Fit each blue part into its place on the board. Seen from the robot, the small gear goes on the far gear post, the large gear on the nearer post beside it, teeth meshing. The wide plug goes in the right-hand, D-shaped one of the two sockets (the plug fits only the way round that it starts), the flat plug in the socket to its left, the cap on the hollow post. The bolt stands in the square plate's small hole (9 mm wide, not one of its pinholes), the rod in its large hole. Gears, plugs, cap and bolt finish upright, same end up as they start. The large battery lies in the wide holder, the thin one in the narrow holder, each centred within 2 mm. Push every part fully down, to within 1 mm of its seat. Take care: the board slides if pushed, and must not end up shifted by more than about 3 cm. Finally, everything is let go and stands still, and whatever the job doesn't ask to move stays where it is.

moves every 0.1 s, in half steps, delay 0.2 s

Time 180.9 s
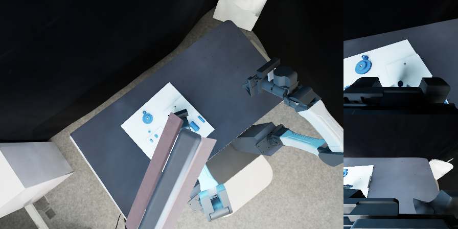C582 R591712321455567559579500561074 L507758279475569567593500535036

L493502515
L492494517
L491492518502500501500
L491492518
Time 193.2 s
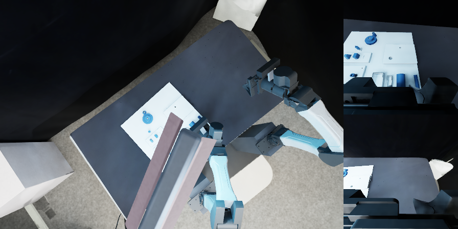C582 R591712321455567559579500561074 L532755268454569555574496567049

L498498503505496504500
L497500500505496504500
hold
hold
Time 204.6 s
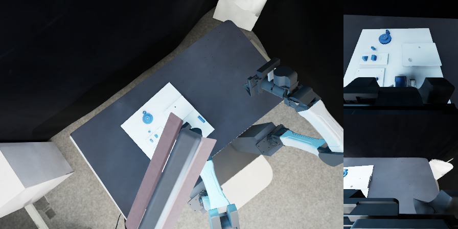C582 R591712321455567559579500561074 L514756258455576547573501568042

L579470549509494502500
L585490560509490502500
L581508559506486502500
L572516554504484501500
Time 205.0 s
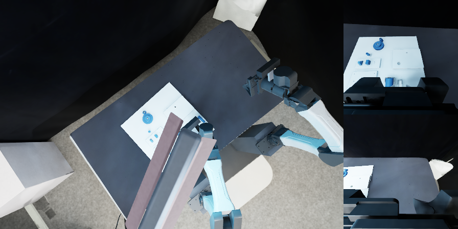C582 R591712321455567559579500561074 L524747267455572553575498566032

L554514545506482502500
L545512540506482502500
L530526523506484502500
L520540510503488502500
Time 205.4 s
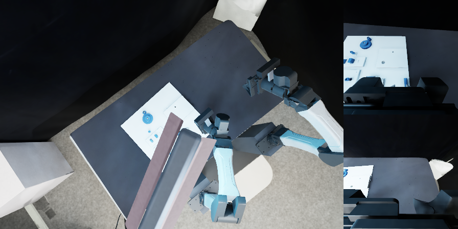C582 R591712321455567559579500561074 L538749278454570554574496567032

L507546498502490501500
L503548500503492502500
L501542498504494501500
L502540494504496501500
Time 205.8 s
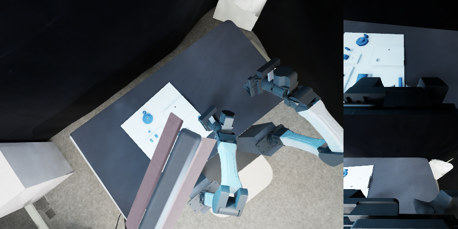C582 R591712321455567559579500561074 L542753281451570553571496570032

L501532493
L499524494
L499520494
L501520493
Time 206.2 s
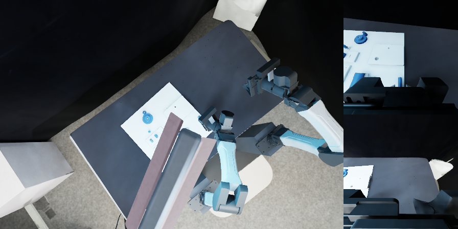C582 R591712321455567559579500561074 L542756281451569553571496571032

L499520492
L499518492
L498510496
hold
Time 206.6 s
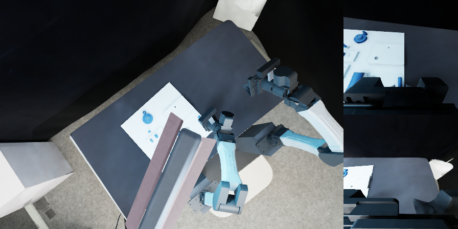C582 R591712321455567559579500561074 L542758280451569553570496571032

hold
hold
hold
hold
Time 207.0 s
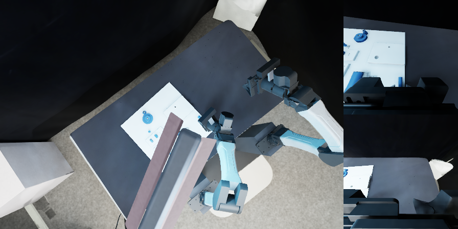C582 R591712321455567559579500561074 L542758280450568553570495571032

L496510499497498500500
L492520501494498501500
L492528501492498501500
L493528502492498501500
L496516505
L498508509497498500500
